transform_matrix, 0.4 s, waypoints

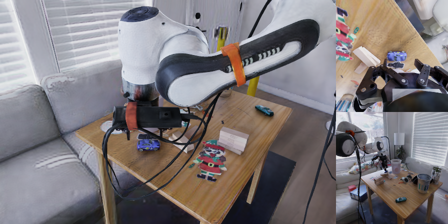R 672 207 37, 14 -16 -98, 78 63 1, 86. Camera 332 591 434, 48 -70 -52, -82 -57 1
matrix: -0.609 0.780 0.144 0.672 0.764 0.625 -0.158 0.207 -0.214 0.014 -0.977 0.037; gripper: 0.086

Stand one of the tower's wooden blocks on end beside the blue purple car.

matrix: -0.803 0.518 0.295 0.597 0.486 0.855 -0.178 0.198 -0.344 0.000 -0.939 0.143; gripper: 0.051
